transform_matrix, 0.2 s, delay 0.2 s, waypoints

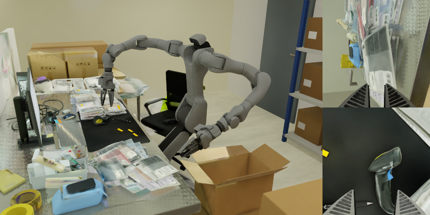R 306 -285 141, 12 13 -98, 73 -68 0, 64. L 56 502 100, 92 13 -38, -36 -14 -92, 23. Base. Camera 622 1714 841, -33 -88 -34, -94 35 0
right matrix: 0.672 0.730 0.123 0.306 0.719 -0.683 0.127 -0.285 0.177 0.003 -0.984 0.141; gripper: 0.064
left matrix: 0.173 -0.358 0.918 0.056 -0.981 -0.140 0.131 0.502 0.082 -0.923 -0.375 0.100; gripper: 0.023
base: 0.000 0.000 0.000

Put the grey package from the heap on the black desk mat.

right matrix: 0.675 0.728 0.118 0.307 0.717 -0.685 0.128 -0.285 0.174 -0.002 -0.985 0.141
left matrix: 0.174 -0.356 0.918 0.057 -0.981 -0.145 0.130 0.501 0.086 -0.923 -0.374 0.099
base: 0.006 0.000 0.000
